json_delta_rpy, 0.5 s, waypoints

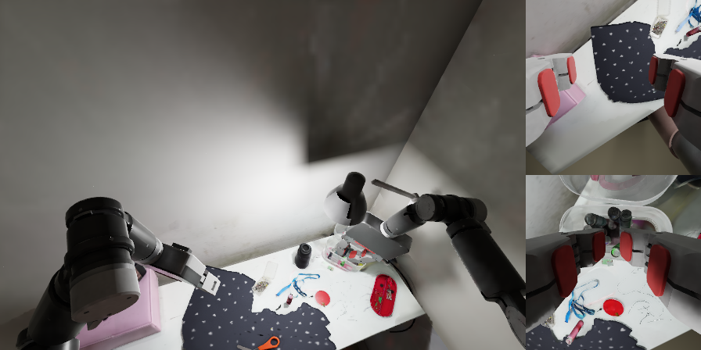R 495 -314 68, 23 13 -97, -53 -82 -24, 24. L 339 171 238, 20 -6 -98, -37 -93 -1, 105. Base. Camera 77 -1 905, 69 -2 -72, -1 -100 1

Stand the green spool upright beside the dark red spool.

{"right": {"position": {"x": 0.4, "y": -0.3, "z": -5.2}, "rotation": {"roll": 0.0, "pitch": 0.0, "yaw": -0.1}}, "left": {"position": {"x": 0.0, "y": 0.0, "z": 0.1}}, "base": {"forward": 0.1, "left": 0.1, "turn_left": 0.0}}
